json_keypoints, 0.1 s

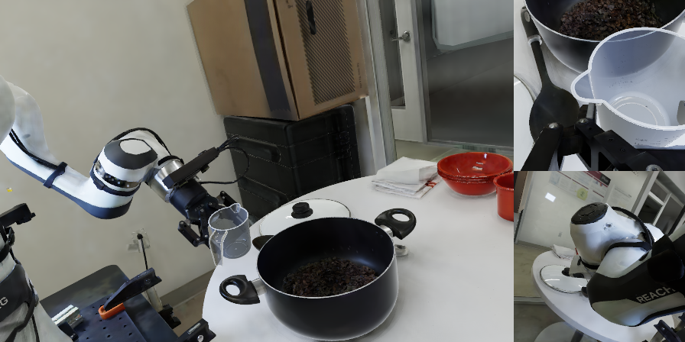R 396 106 103, 20 -71 -67, -98 -20 -8, 73. Camera 93 -501 469, 52 79 -32, 76 -60 -23
{"arm": {"points": [372.7, 191.3, 183.9, 442.0, 114.8, 106.8, 350.7, 96.3, 99.8]}}

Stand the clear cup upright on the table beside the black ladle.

{"arm": {"points": [370.6, 218.5, 143.4, 427.5, 134.0, 74.4, 375.9, 118.3, 72.2]}}
